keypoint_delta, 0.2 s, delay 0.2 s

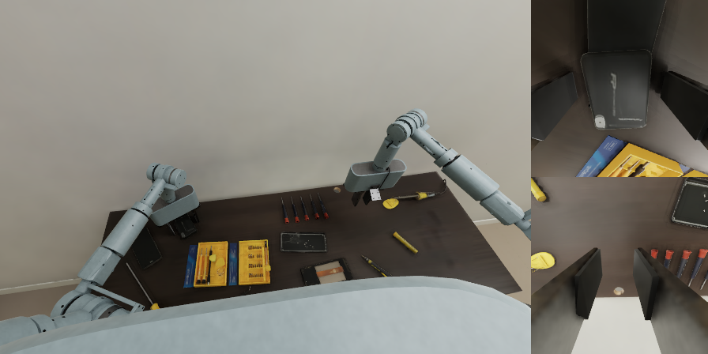R 316 719 463, -1 100 1, -99 -1 -14, 31. L -304 846 440, 1 100 -1, 83 0 55, 88. Base. Head -9 52. Camera 863, 0 79 62, 100 0 0

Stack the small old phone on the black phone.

R500500500496500499505500501 L501502499442500462557499539 B500500500
